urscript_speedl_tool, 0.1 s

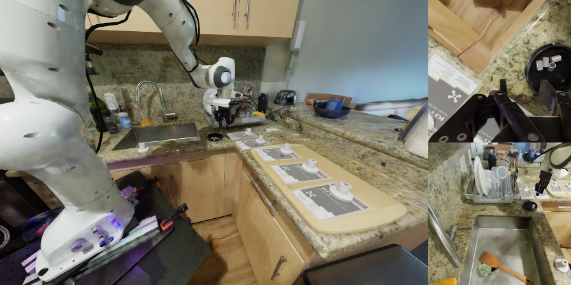R 53 273 717, -2 100 1, -80 -3 60, 44. Camera 534, -1 46 89, 100 2 0

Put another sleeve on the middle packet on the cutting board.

speedl(in_tool([-0.013, 0.088, 0.018, 0.01, 0.01, -0.22]), a=5)
rq_move(122)
